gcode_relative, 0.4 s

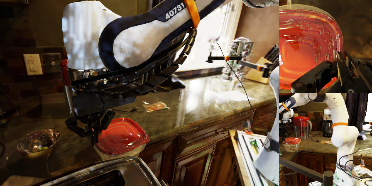R 582 289 107, 1 -1 -100, 57 82 0, 9. Camera 345 594 409, 30 -88 -38, -94 -34 4

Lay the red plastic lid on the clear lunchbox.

G91 G1 X0.4 Y0.1 Z0.1 A0.0 B0.0 C0.0 S2.3
